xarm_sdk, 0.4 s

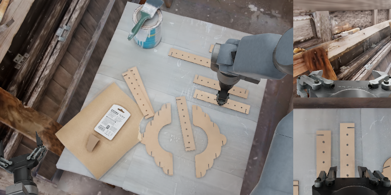R 400 -456 28, -5 -6 -100, -71 71 -1, 45. L 540 206 140, 95 -15 -28, -17 -99 -3, 103. Camera 91 -7 1215, 34 -17 -93, -44 -90 0
right.set_servo_cartesian([400.5, -455.9, 28.0, -179.7, -4.6, -134.9])
right.set_gripper_position(370)
left.set_servo_cartesian([540.2, 205.8, 140.3, -174.2, -73.9, -15.1])
left.set_gripper_position(850)

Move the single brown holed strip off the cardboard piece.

right.set_servo_cartesian([383.0, -402.5, 57.8, -179.8, -3.5, -155.9])
right.set_gripper_position(430)
